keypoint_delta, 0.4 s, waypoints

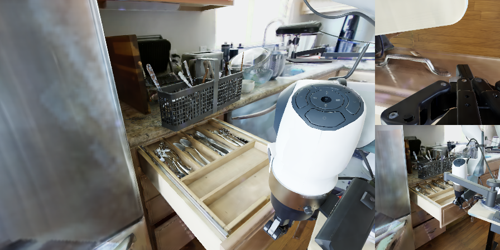R 200 405 278, 15 96 22, -79 25 -56, 0. Camera 319, -2 44 90, 100 4 0

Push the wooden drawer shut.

R497499502499500499499500499
